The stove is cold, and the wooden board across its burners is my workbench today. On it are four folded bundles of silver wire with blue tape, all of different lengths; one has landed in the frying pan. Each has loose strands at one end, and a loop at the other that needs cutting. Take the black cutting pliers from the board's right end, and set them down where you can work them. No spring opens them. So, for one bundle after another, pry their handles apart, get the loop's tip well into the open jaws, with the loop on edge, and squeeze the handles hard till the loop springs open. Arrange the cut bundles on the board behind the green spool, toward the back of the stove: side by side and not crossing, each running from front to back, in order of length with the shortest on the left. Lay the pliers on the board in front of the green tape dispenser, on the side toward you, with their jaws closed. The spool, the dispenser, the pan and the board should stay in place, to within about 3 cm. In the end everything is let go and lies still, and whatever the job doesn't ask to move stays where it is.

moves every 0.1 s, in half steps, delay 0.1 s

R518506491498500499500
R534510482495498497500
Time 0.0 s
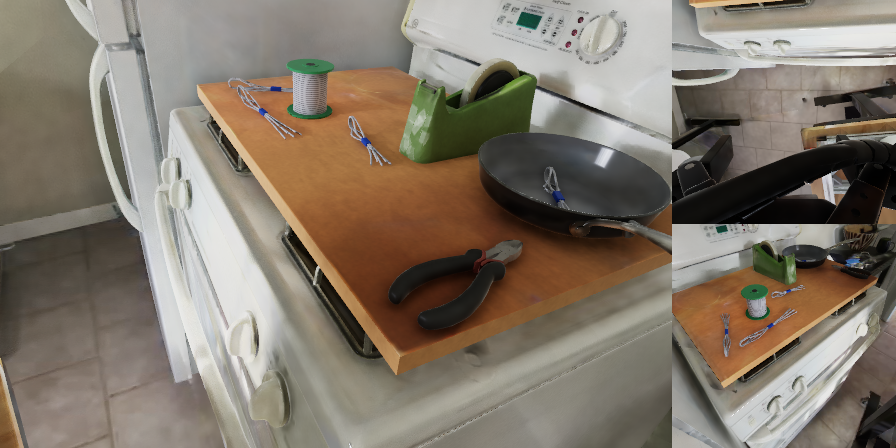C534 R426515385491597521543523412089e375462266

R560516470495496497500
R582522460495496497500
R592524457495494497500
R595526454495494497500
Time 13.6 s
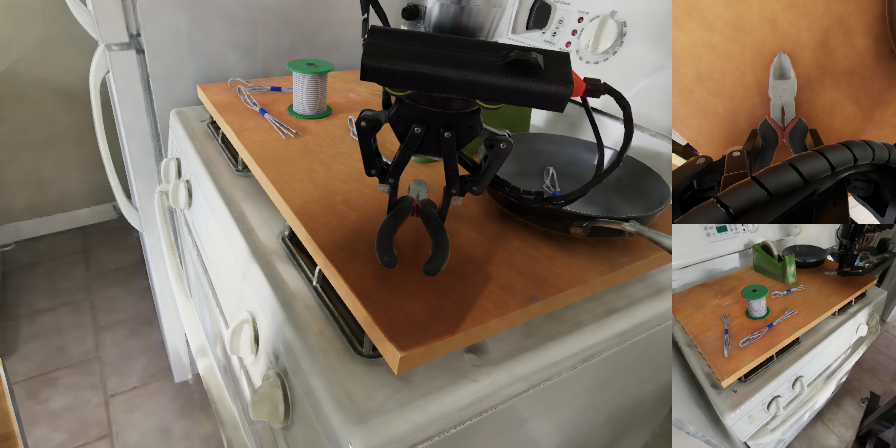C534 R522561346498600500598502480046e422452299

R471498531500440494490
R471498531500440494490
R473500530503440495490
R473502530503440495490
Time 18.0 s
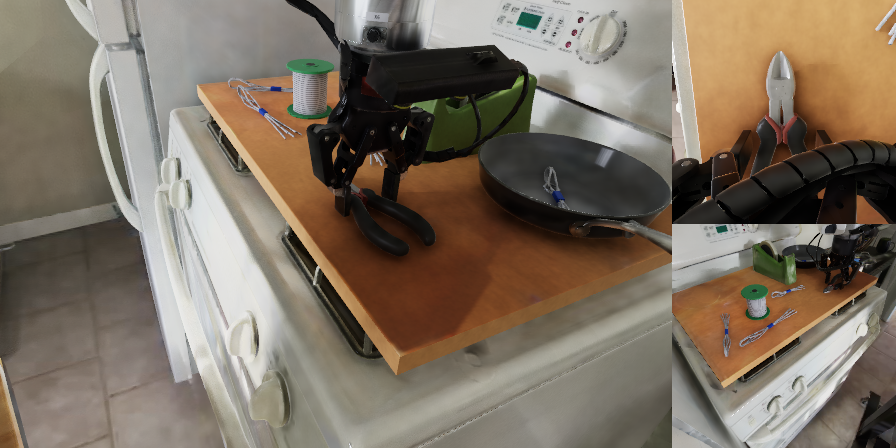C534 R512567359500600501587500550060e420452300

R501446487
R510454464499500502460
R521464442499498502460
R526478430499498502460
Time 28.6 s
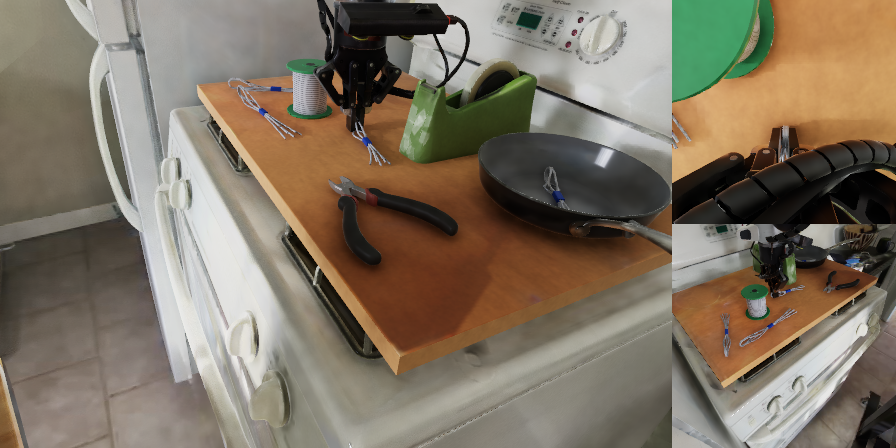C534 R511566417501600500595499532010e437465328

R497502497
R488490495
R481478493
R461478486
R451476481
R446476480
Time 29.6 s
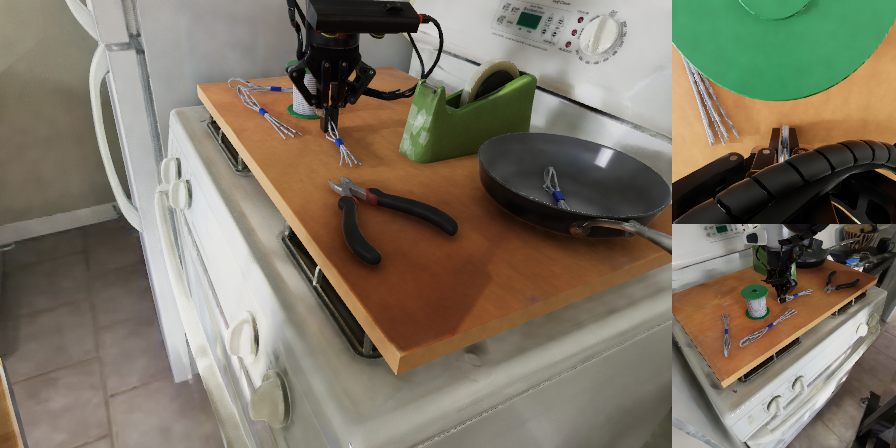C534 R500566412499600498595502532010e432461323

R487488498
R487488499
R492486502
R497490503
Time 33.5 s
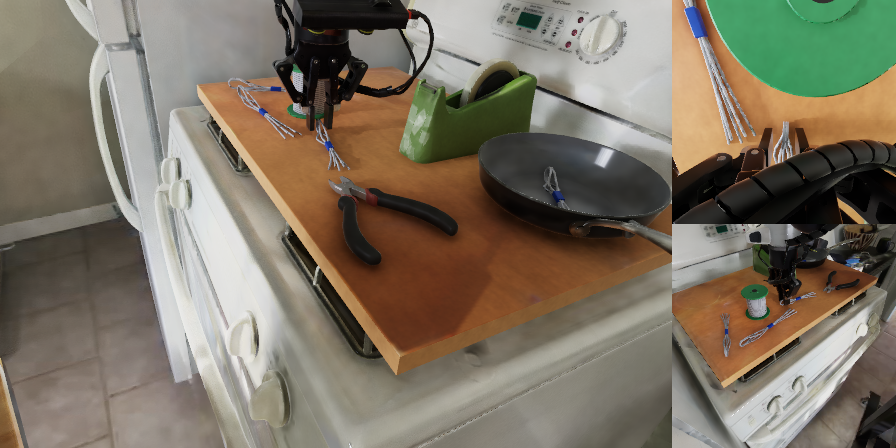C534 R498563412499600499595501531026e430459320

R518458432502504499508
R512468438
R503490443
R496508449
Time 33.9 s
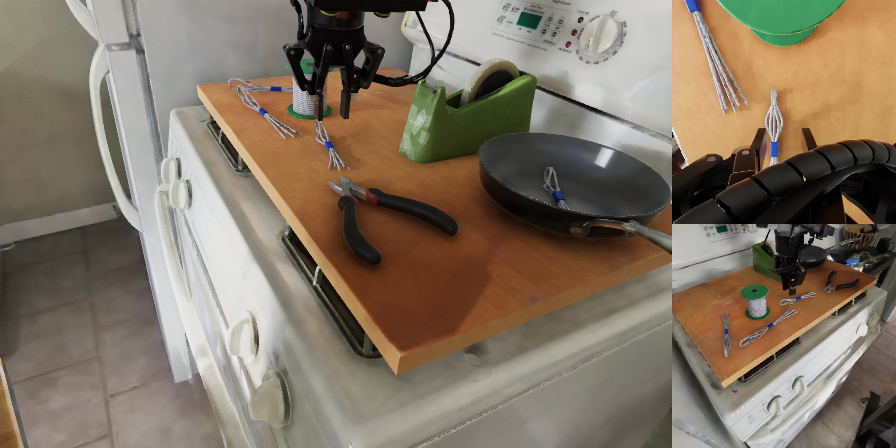C534 R502558405500600500596501528035e429458318

R493518454
R495520460501498498500
R497516468
R499510473505498496500
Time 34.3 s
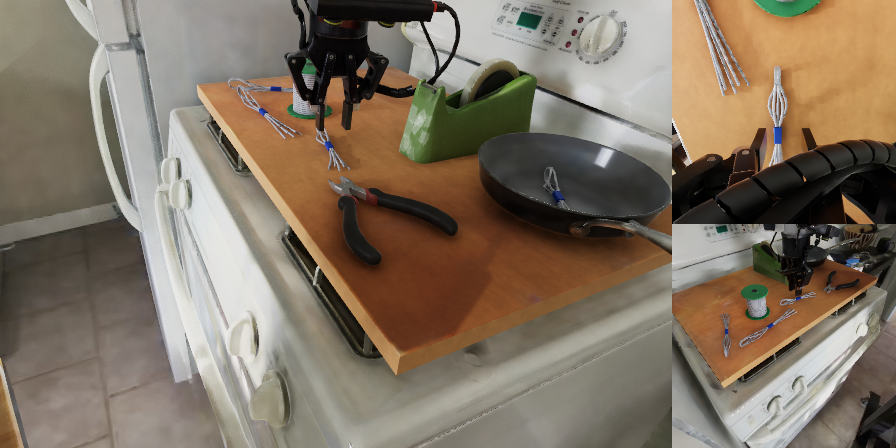C534 R502561401498600498596502528035e428457316

R498510478505498496500
R497512482505498496500
R494516487505498496500
R495512491505496496500
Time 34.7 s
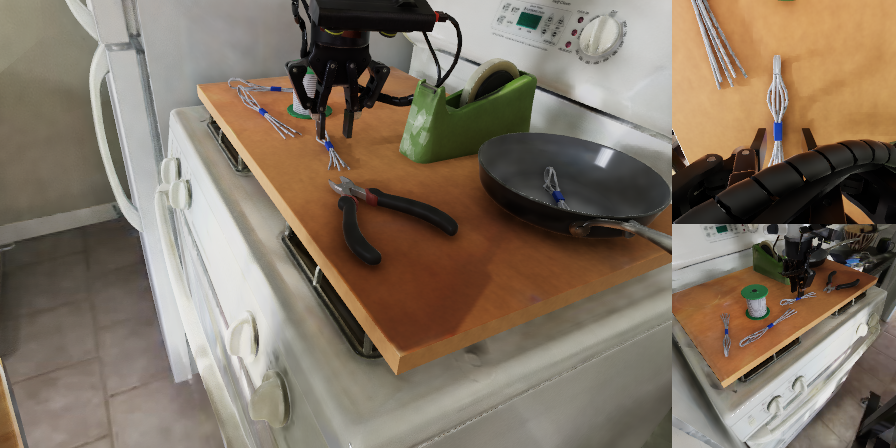C534 R503563399498600498596503527035e428457316

R495508491505496496500
R496504493505496495500
R498502494505496495500
R498502494505496496500
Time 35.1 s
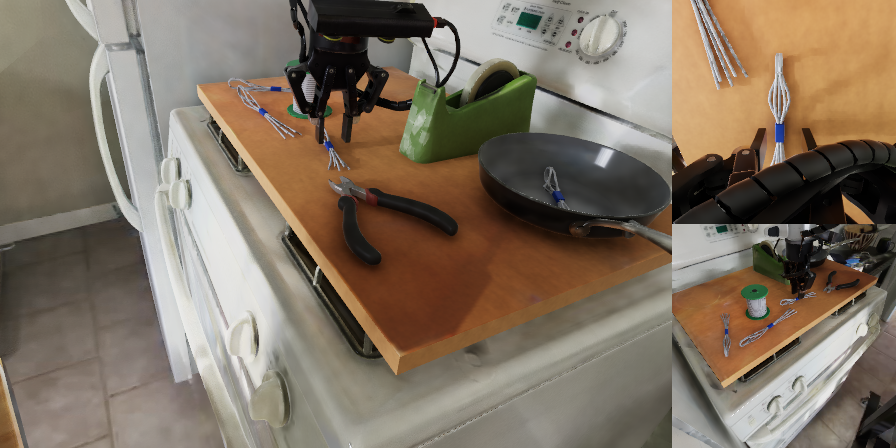C534 R502564398498600498596503527035e428457316

R498500492505496496500
R496500493505498496500
R496498493
R495496495
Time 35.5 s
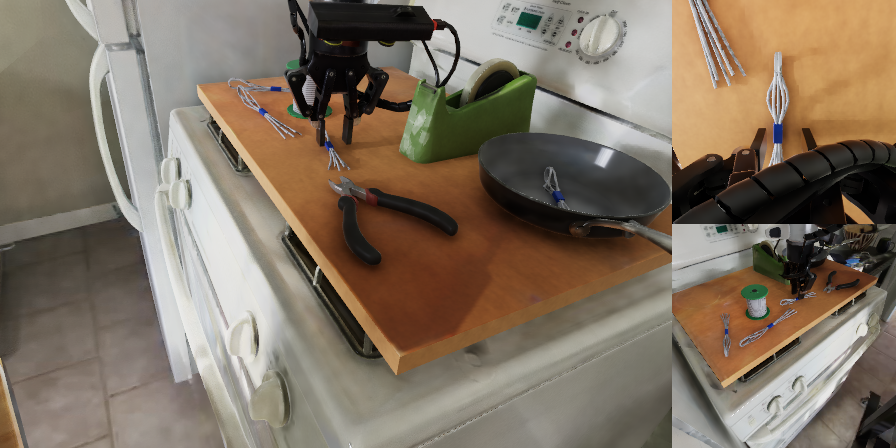C534 R503564398500600500596500529035e427456315

R495496497
hold
hold
R501502504
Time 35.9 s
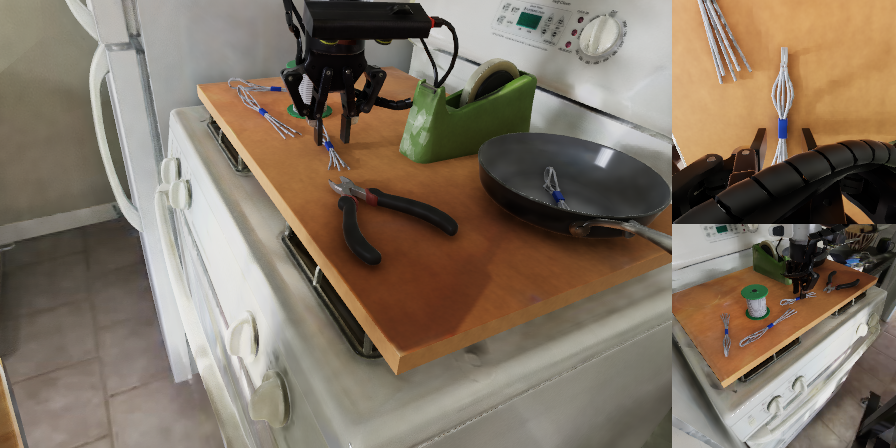C534 R502564397500600500596500529035e426456314

R501502504
R501502504
R501502504
R503502503
R503502503
R503502503
R503502503
R503502503
R503502503
R503502503
R503502503
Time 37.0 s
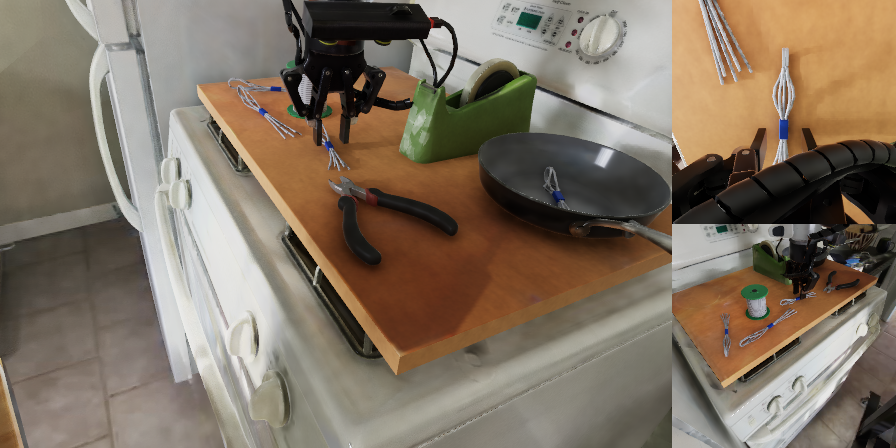C534 R502564397500600500596500529035e426456314

R503500503
R503498503
hold
hold
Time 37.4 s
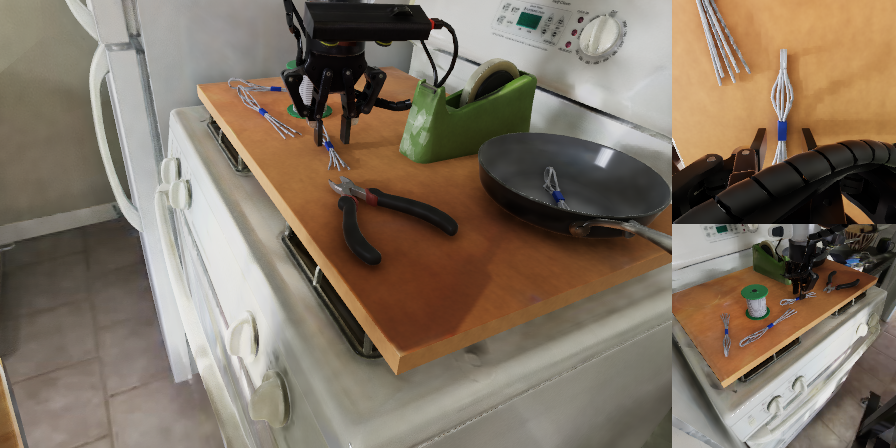C534 R502564398500600501596500529035e427456314

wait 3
R496510501498506501500
R494518502498514501500
R494520502498514501500
R497518503500510500500
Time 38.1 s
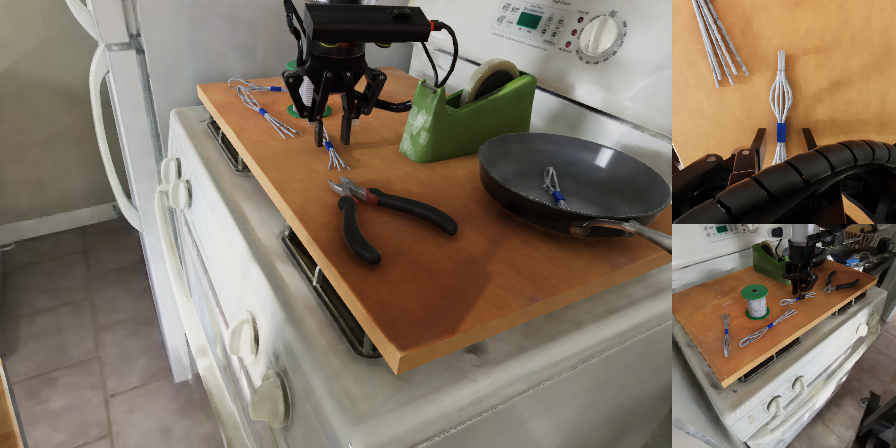C534 R502565398499600500597501526035e427456315

R499510502499508498500
R499504502499506498500
R498500501499506498491
R498500501499504498491
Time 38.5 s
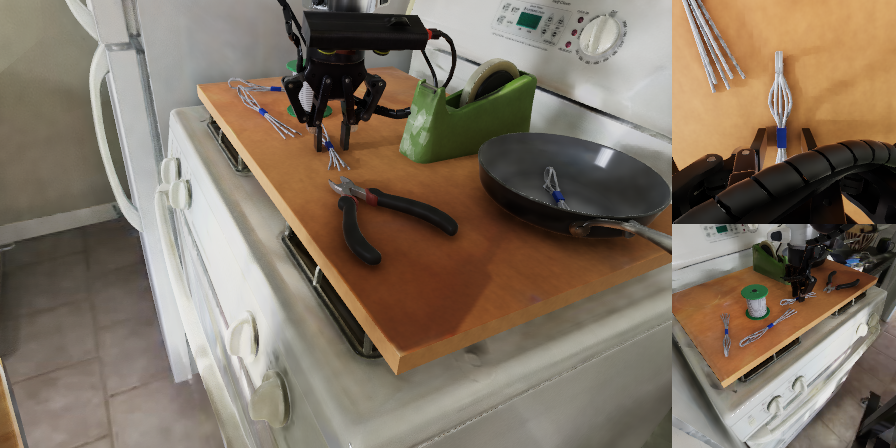C534 R502567398499600500597501525033e428457315

R498500501499504498468
R496500499499504498475
R498502499499502498477
R497502497499502498488
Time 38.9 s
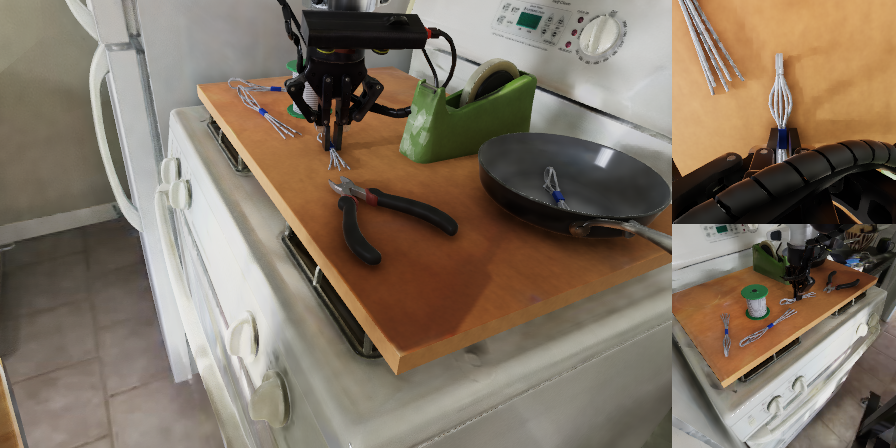C534 R502566398499600500597501523008e428457315

R497502497499500498493
R497502497499500498493
R497502497499500498493
R497502497
R497502497
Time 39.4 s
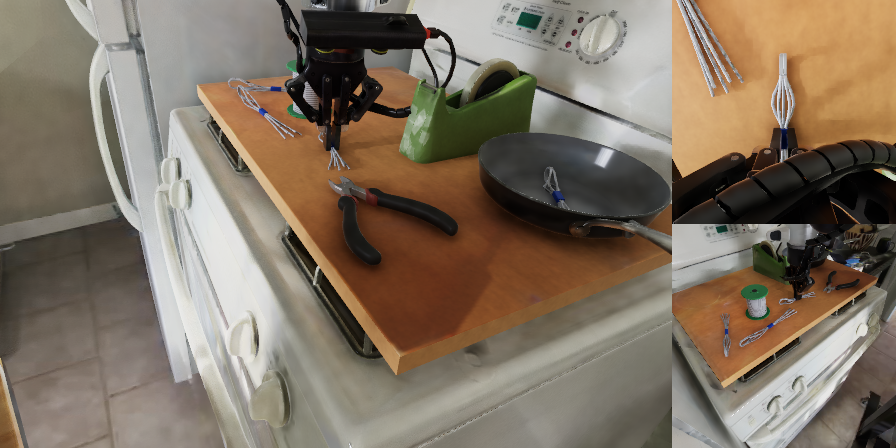C534 R502566399500600500597500522008e428457315

R496502495
R496502495
R496490495500504500493
R496480495498508501493
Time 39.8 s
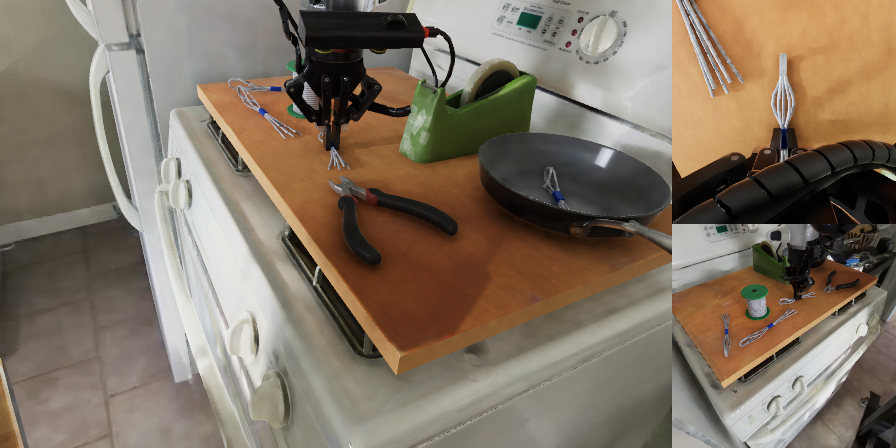C534 R502566399500600500597499522008e427456315

R498476494499522502493
R501474496499536502493
R500470494499546502493
R500470492499552502493
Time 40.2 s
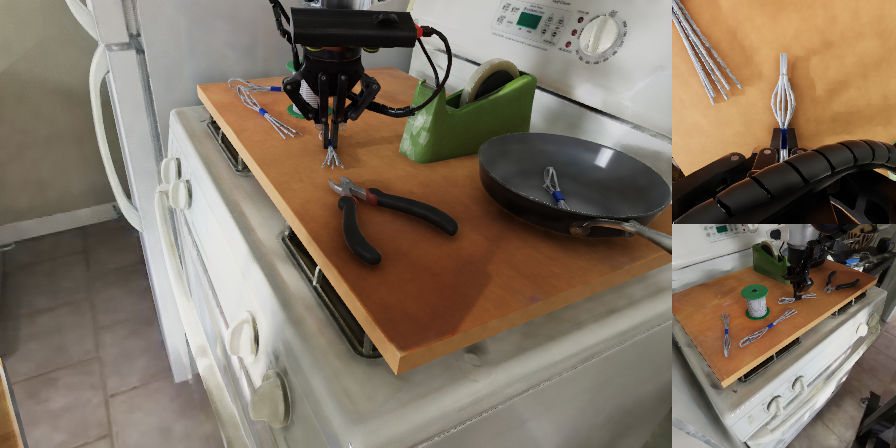C534 R501566399501600501600499508008e427456315

R499468490499554502493
R499468490499556502493
R499468488499558502493
R496470487499558502493
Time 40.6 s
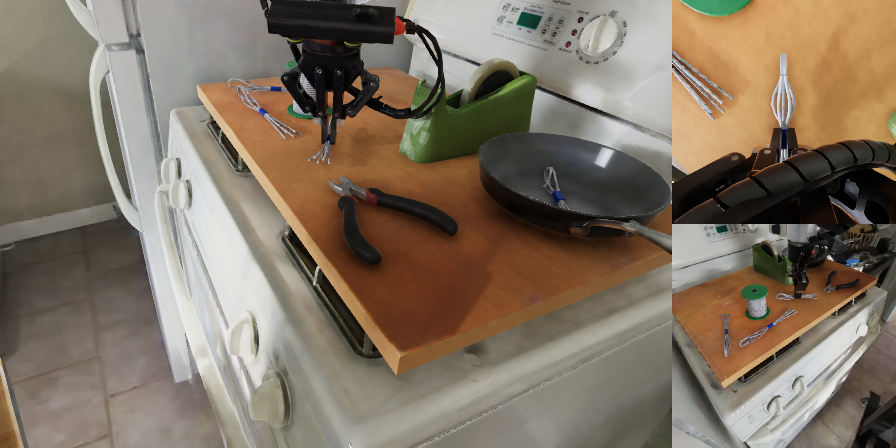C534 R501564399501600501598499480008e426456314

R496472485497558503493
R495474483497558505493
R495474481497556505493
R495474481499556504493
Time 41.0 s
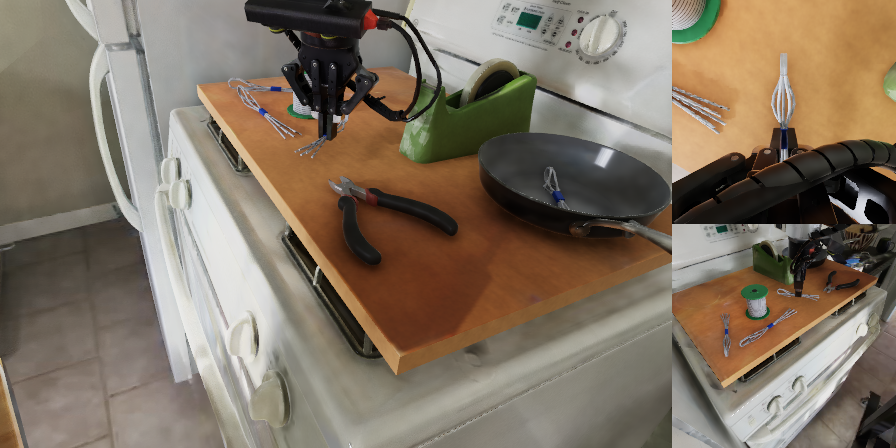C534 R501562398501600501588499452008e425455313

R491476482499558504493
R488476480499558504493
R486478481499558504493
R488478480499558504493
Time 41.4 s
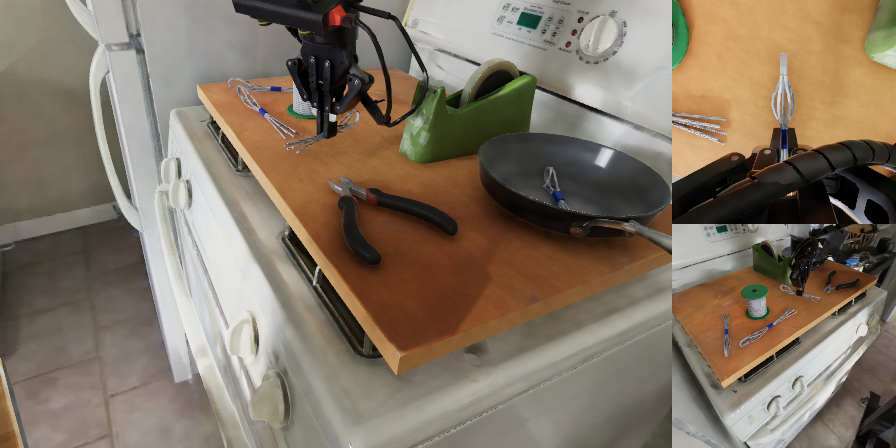C534 R500561397502600501571499429008e424455312

R488480480499558504493
R488480480499558504493
R488480480499558504493
R488482480499558504493
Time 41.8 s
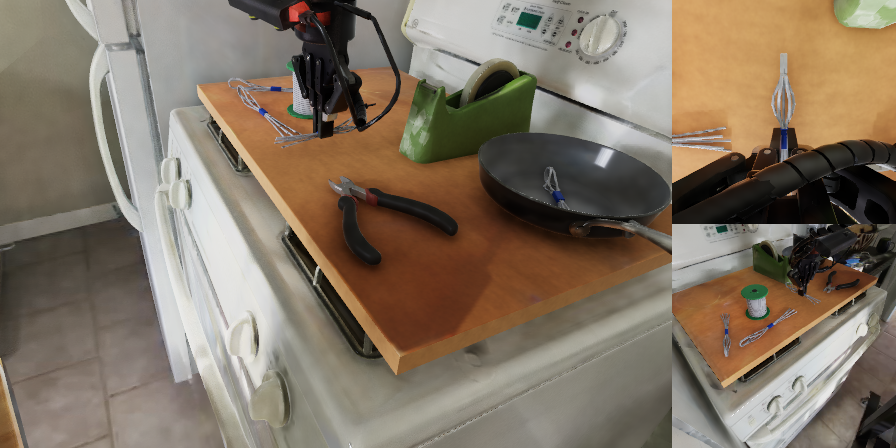C534 R499560395502600501547500412008e423454310

R488482480499558504493
R488482480499558504493
R488482480499558504493
R488482480499558504493
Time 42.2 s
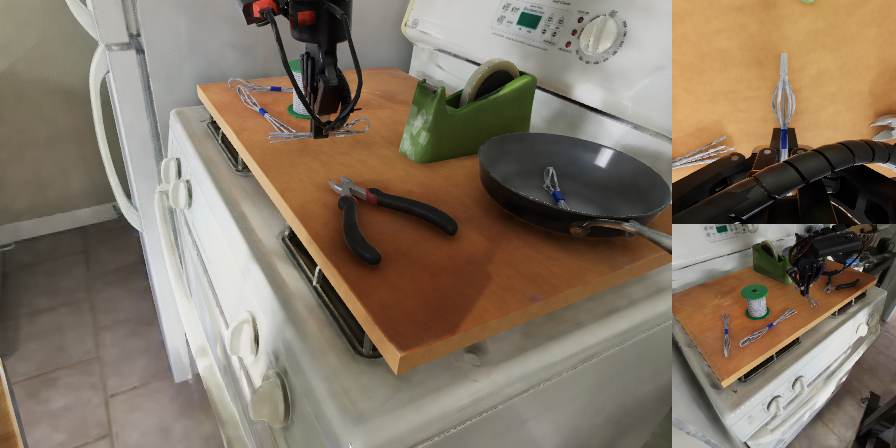C534 R498560394502600500523500403008e422454309

R488484480499558504493
R488484480499556504493
R489486482499556504493
R489486482499558504493
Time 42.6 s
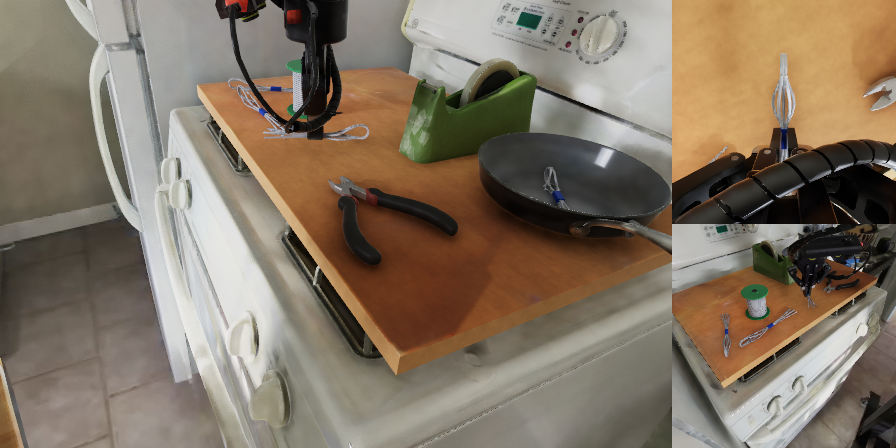C534 R496560392502600500491500400008e421453308

R489488482501558504493
R489488482501558504493
R491490484501558504493
R492492486501558502493
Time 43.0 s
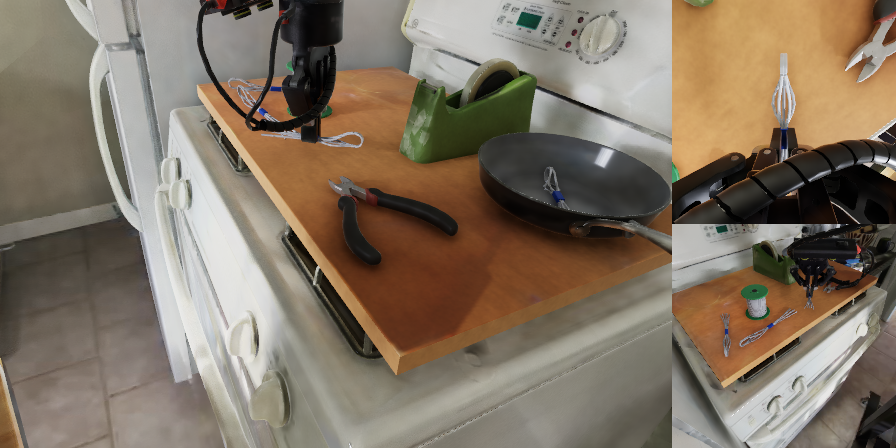C534 R495561391501600499466500406008e420453307

R495494489501558502493
R495494491502558501493
R498496492502558501493
R498498494502558501493
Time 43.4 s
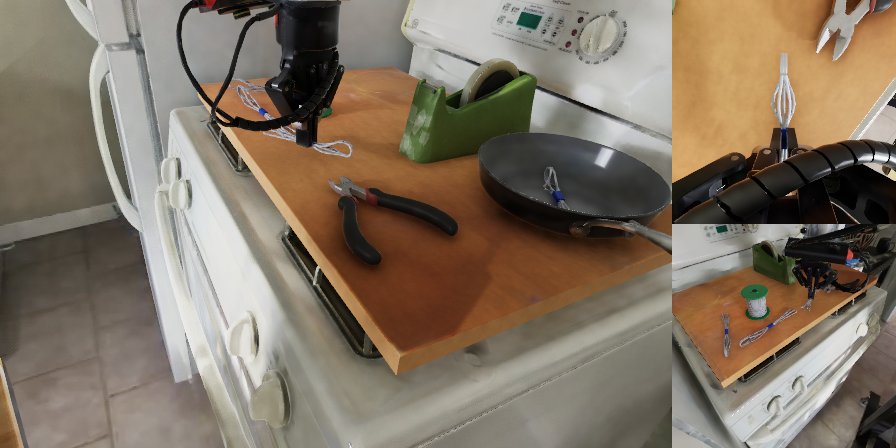C534 R494562389501600499437500422008e419453306

R500494494502540501493
R501492496502524501493
R503488497502512501493
R504486499502506501493
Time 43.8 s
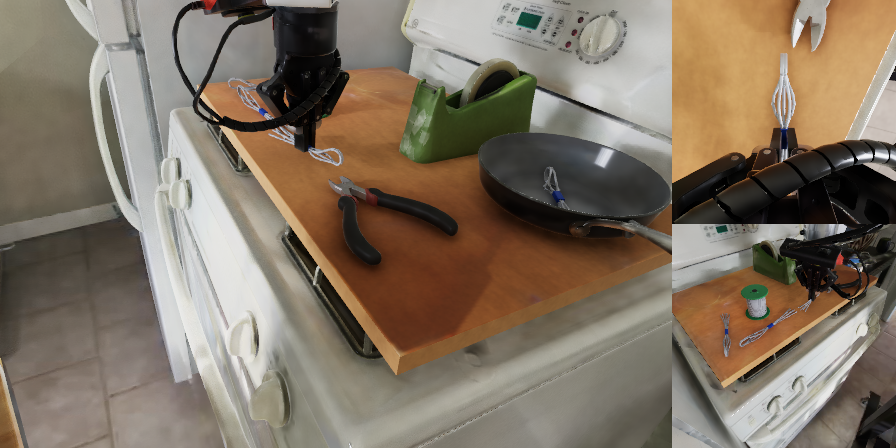C534 R493563389501600499425500434008e419453306

R504486499
R504486499
R504486499
R502490499
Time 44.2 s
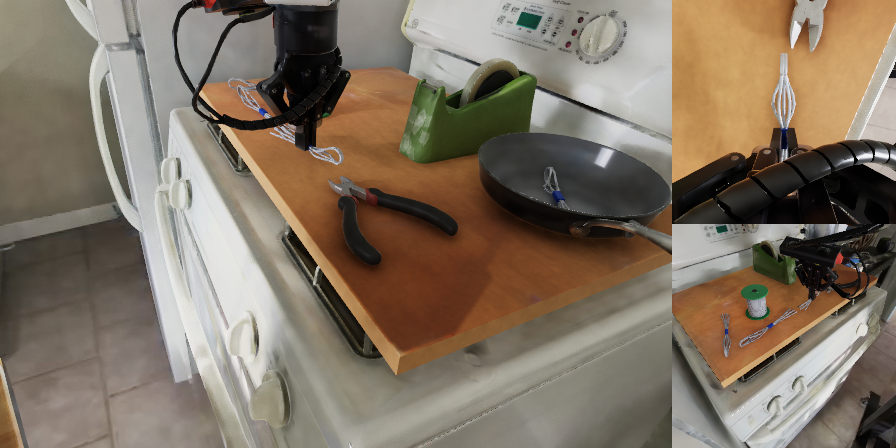C534 R494562389501600499424501435008e418452306

R498494501
R494498502
R494500502
R496500501
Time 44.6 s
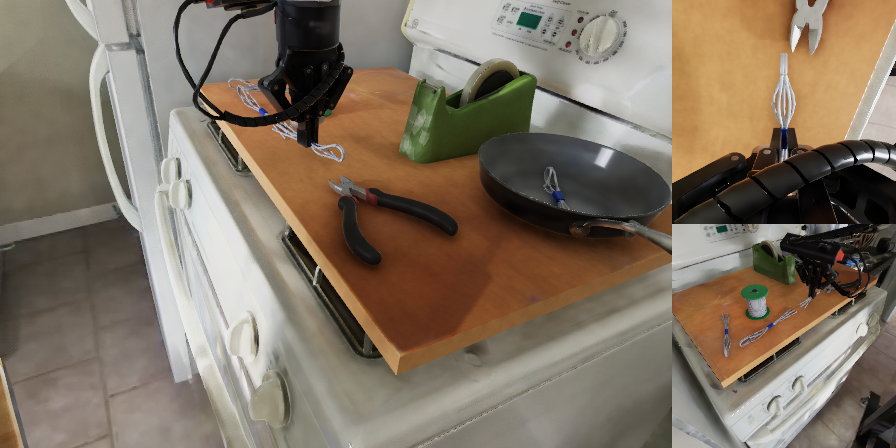C534 R494561389501600500424501435008e418452305

hold
hold
hold
hold
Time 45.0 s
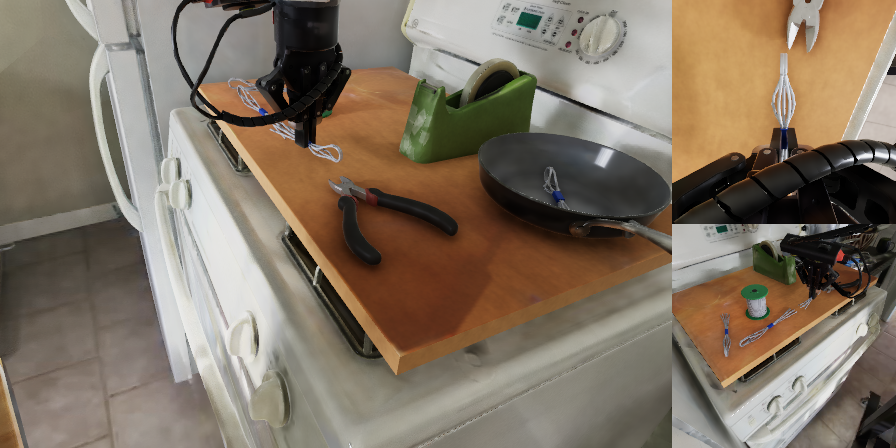C534 R493561389500600500424500435008e418452305

R502502501500510500492
R502506501500524500493
R502512501500530500493
R501518502500530500493
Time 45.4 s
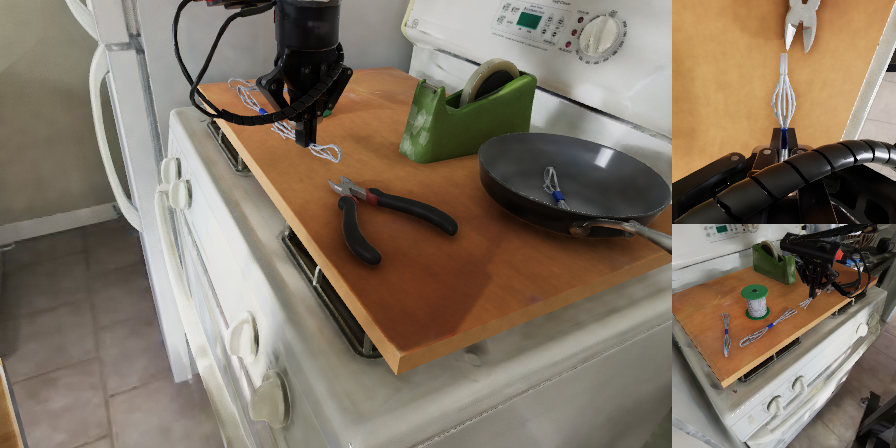C534 R494561388500600500420500440008e418452305

R501524502500522500492
R499528504500516500493
R501530504499510498492
R501526504499508498492
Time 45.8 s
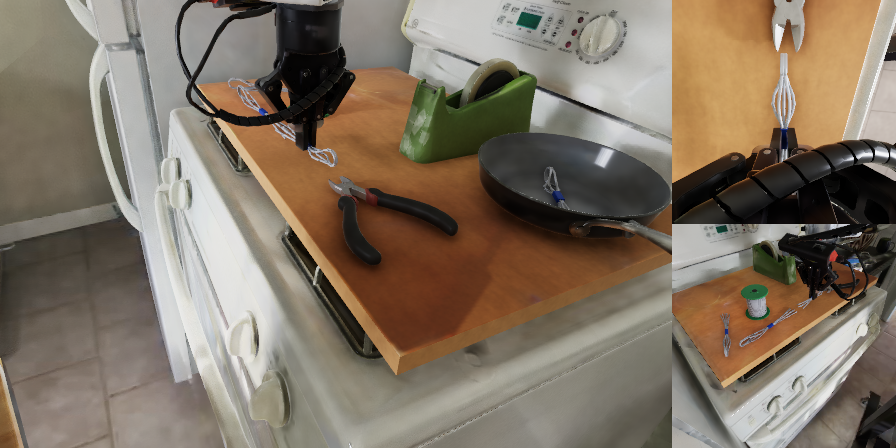C534 R493562388499600500416499446008e419453306

R502520506501506498493
R504516505501506498493
R504514505501506496492
R504514505501506496492
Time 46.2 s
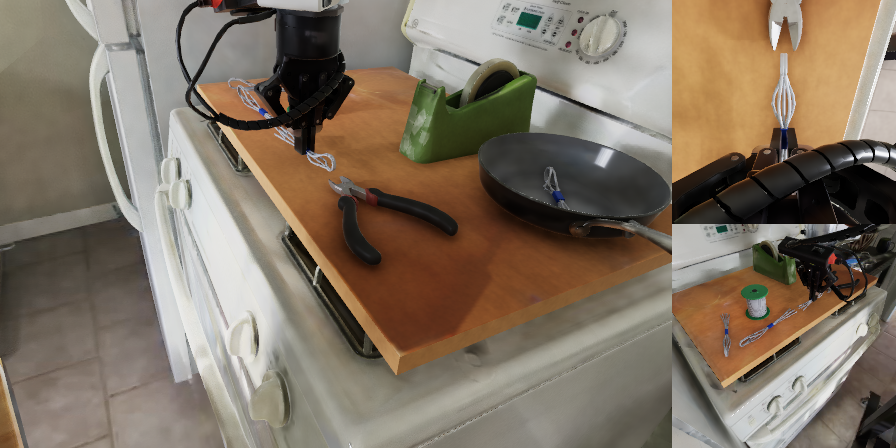C534 R493563388498600499416498446008e419453306

R504514505501506496492
R505512505501504496493
R505510503
R504506499
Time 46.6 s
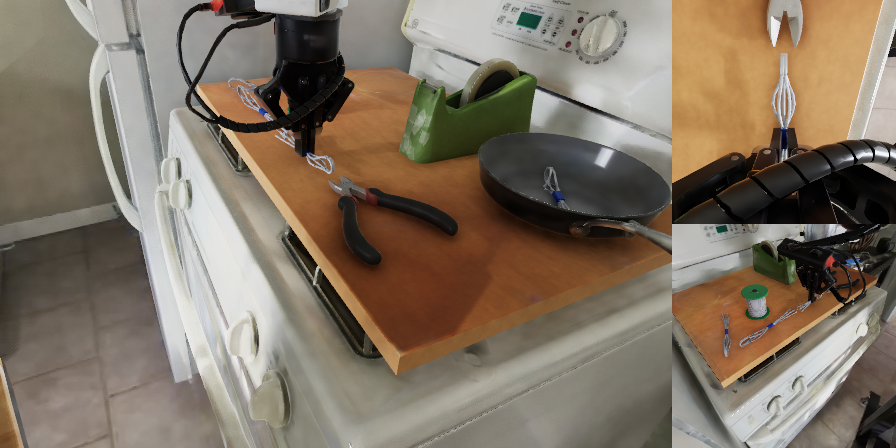C534 R493565389499600500415499448008e419453307

hold
hold
R501498498
hold
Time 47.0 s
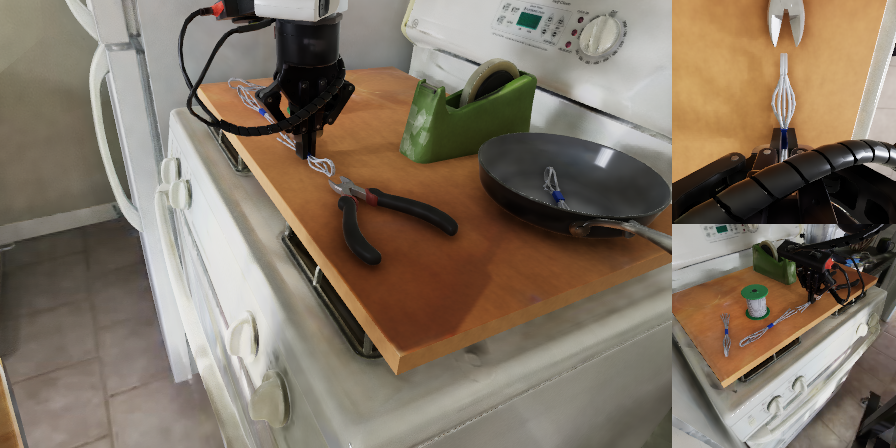C534 R493565389500600500414500448008e420453307

hold
hold
hold
hold
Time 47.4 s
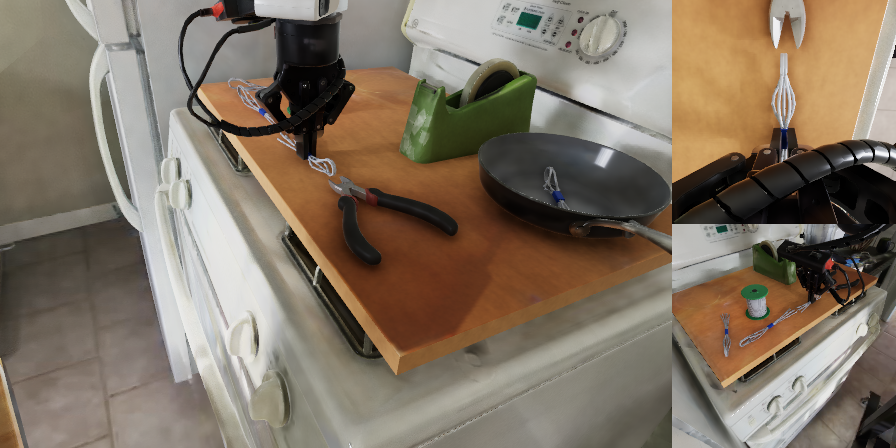C534 R494565389500600500415500448008e420453307

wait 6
R501498498
R502498493
R506498490
R506498486
R509500481
R514502475
R512502478
R514504477
R512504478
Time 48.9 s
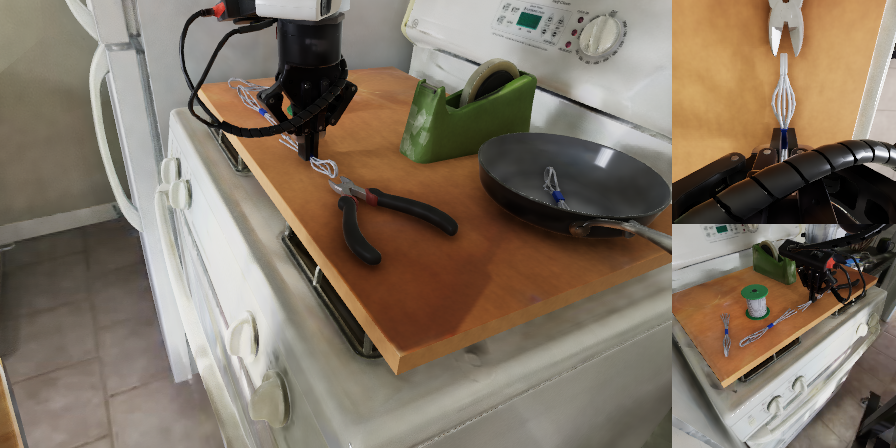C534 R494565387500600499414500449008e419453306

R511504480
R510502483
R509500487
R507500490
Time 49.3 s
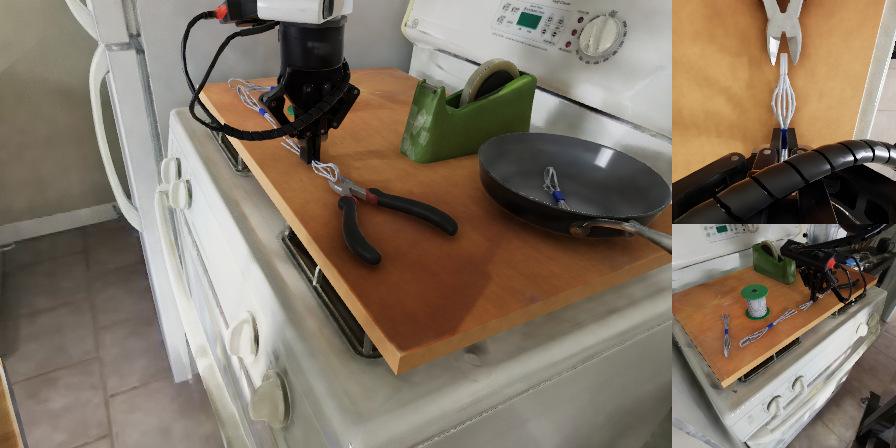C534 R495566386500600499414500449008e419453306

R507500490
R507502490
R507502490
R504500493
hold
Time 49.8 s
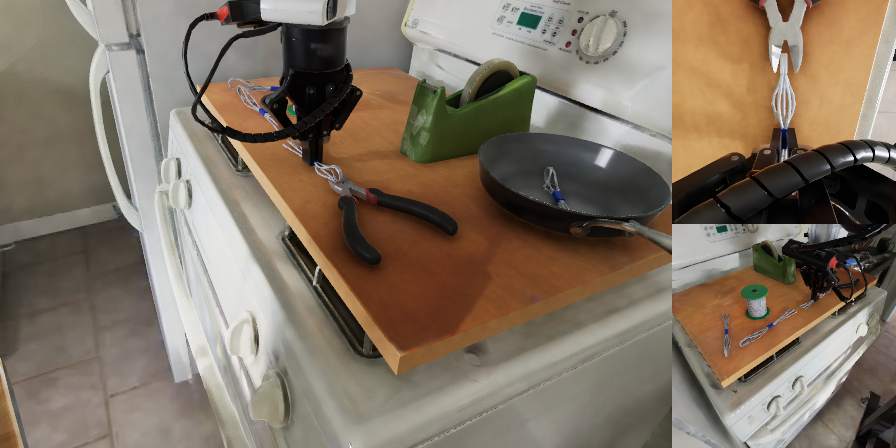C534 R496566384500600499414500448008e419453306

hold
hold
hold
hold
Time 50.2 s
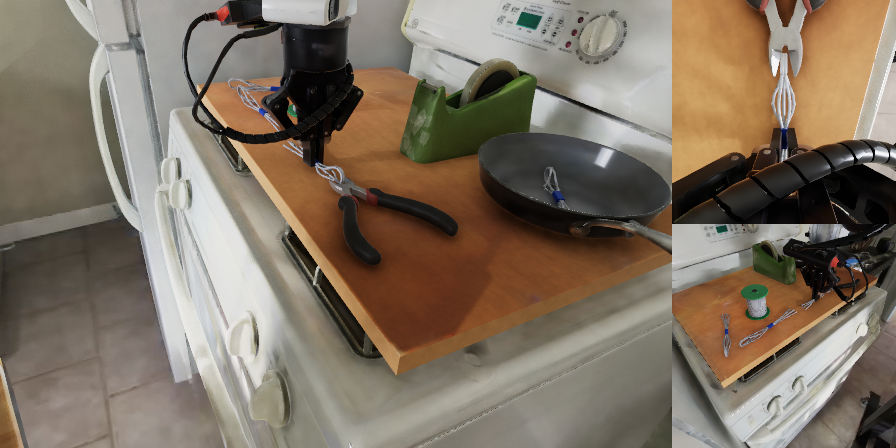C534 R496566384501600499415500448008e419453305

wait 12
R499502502501502502522
R499502502501502502522
R501502502500500500521
R501502502500500500512
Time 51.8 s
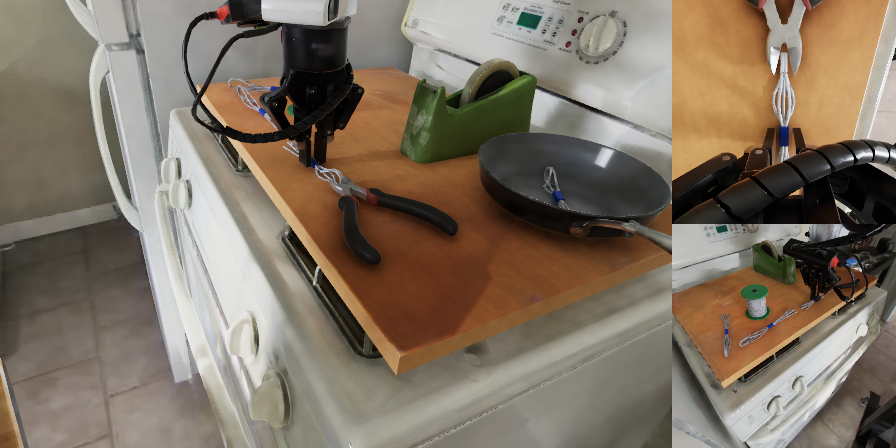C534 R496566385500600500414500448028e419453305

R502502501
R502502499
R502502499
R500502500
R500502500
R502502499
R502502499
R500500500
R511500487500500500540
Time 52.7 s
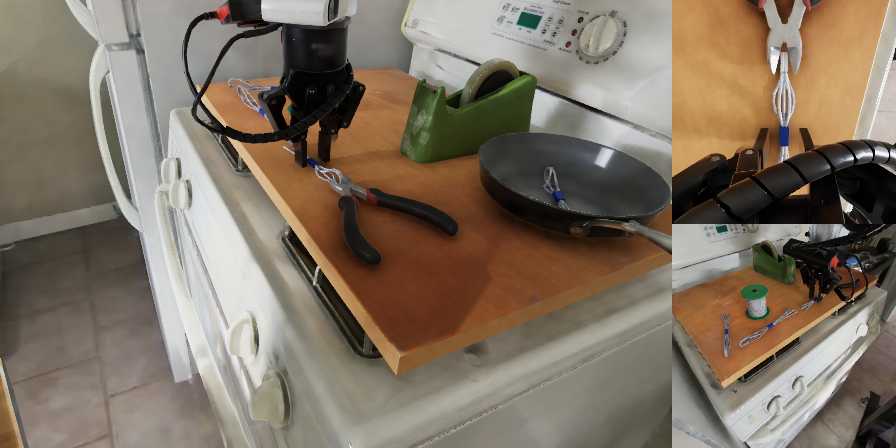C534 R496566385500600500414500448031e419453305

R519500472500500500540
R535500446500500500540
R546502427500500500540
R545500425500500500536
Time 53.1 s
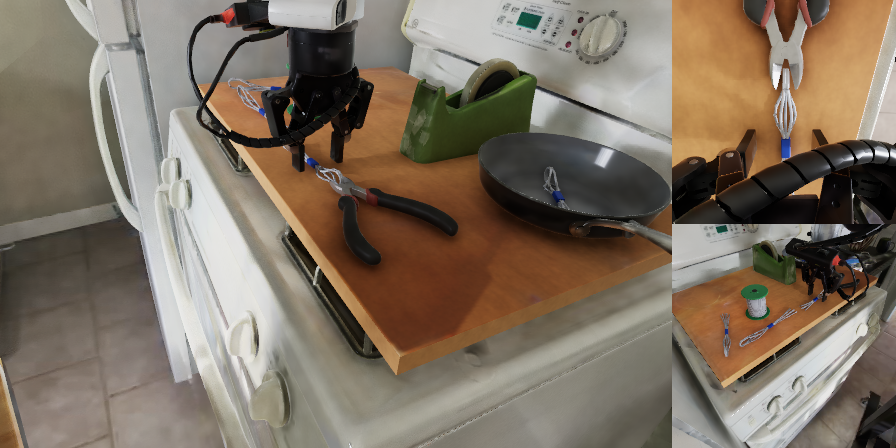C534 R500566380500600500414500449063e420453305

R542500421500500500527
R537496425500500500517
R530496431501498498507
R525494441
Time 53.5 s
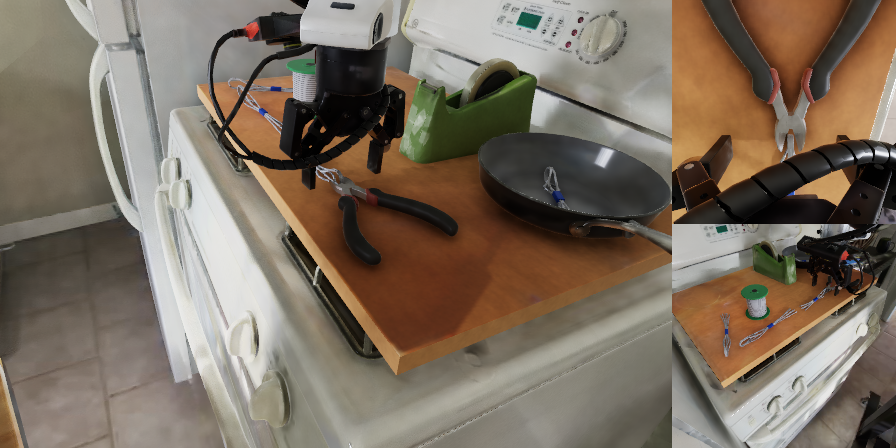C534 R507568369499600500414499449089e421452303

R519494451
R513492459
R510492464
R510492468
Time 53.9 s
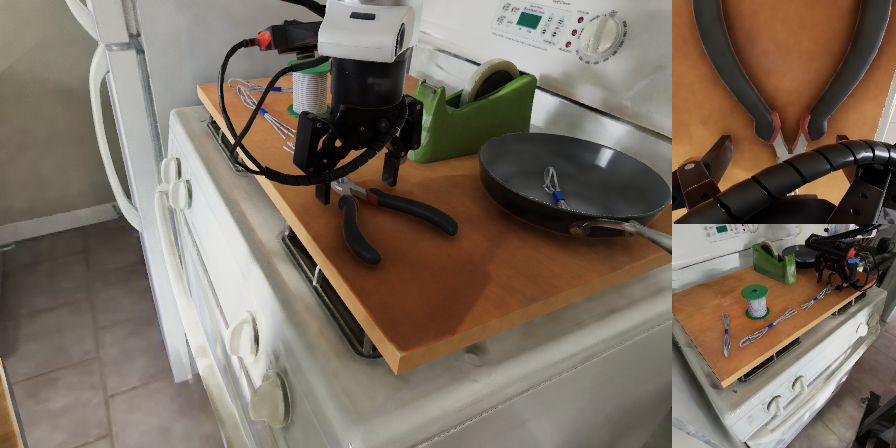C534 R510568364499600500414500449089e421452302

R508492471
R507492473
R507492473
R507492473
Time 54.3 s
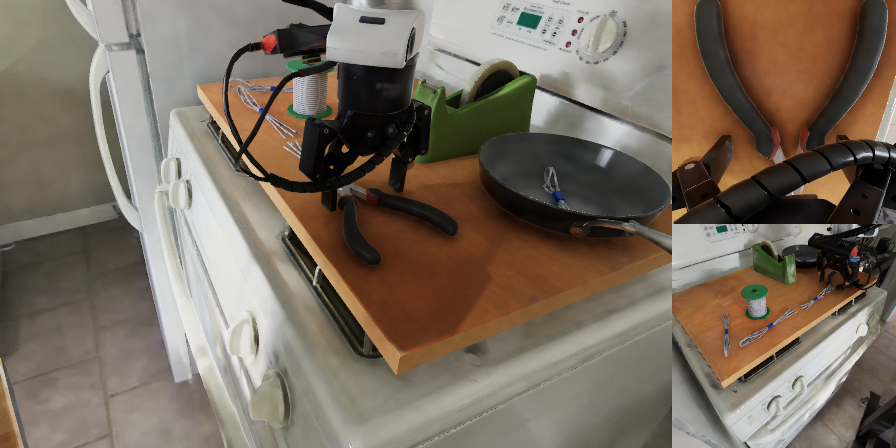C534 R511568361499600500414500449089e421452301

R506492477
R503490482
R500490485
R499490488
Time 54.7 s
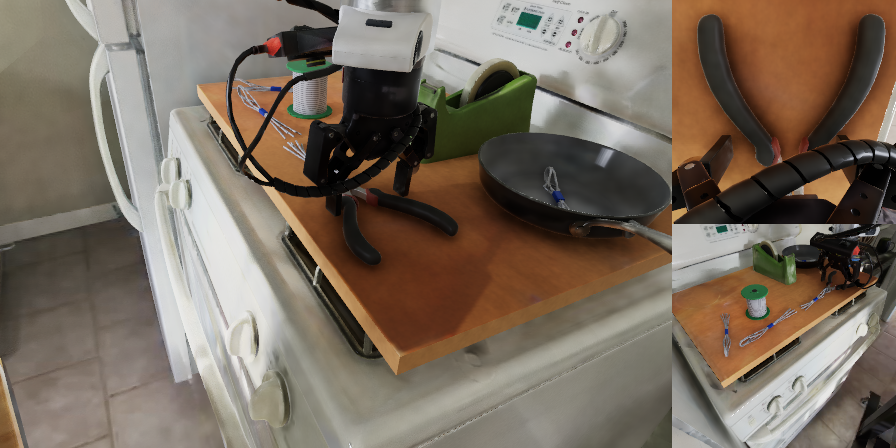C534 R512568359500600500414500449089e421452301

R499490488
R499490488
R497492490
R497494490
R498496494
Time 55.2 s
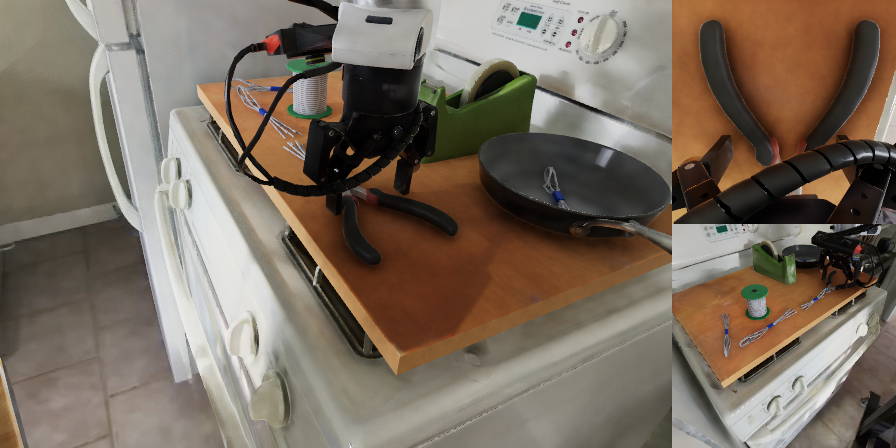C534 R512567359500600501414501449089e420452300

R499500496
hold
hold
hold
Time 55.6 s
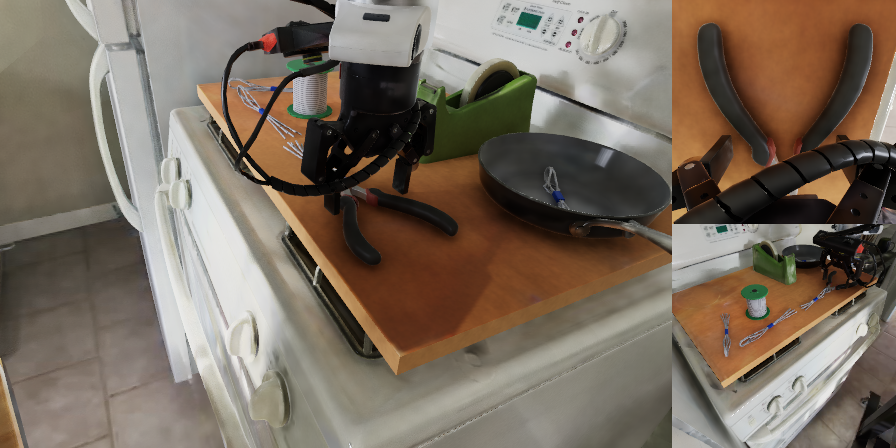C534 R512567358500600501415501448089e419452300

hold
hold
R502500501498502501484
R502498501498502501484
